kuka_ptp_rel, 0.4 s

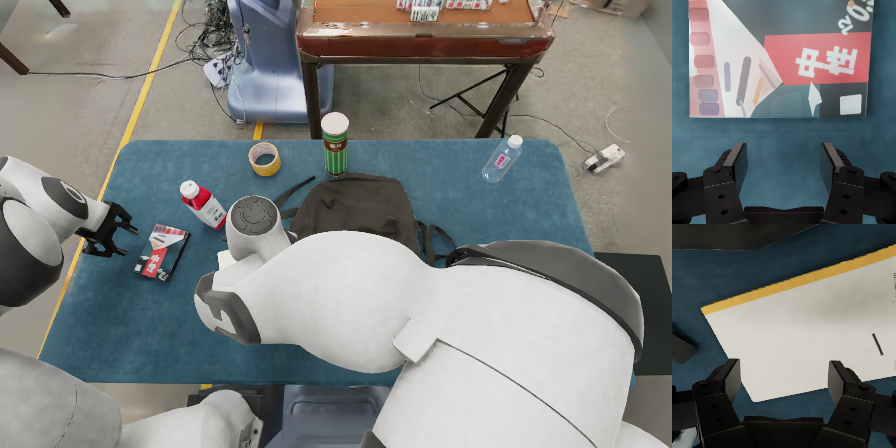R joints 46 17 6 -134 22 165 80, 355 201 99, 6 28 -96, -100 8 -4, 60. L joints 16 23 20 -127 -20 140 110, 424 552 57, -4 -13 -99, -97 23 1, 50. Camera 130 -28 851, 40 3 -92, 1 -100 -2

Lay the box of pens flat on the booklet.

R: PTP_REL {A1 7.78, A2 7.39, A3 -5.68, A4 12.11, A5 -7.29, A6 -6.57, A7 13.82}
R: GRIP(60.0)
L: GRIP(50.2)
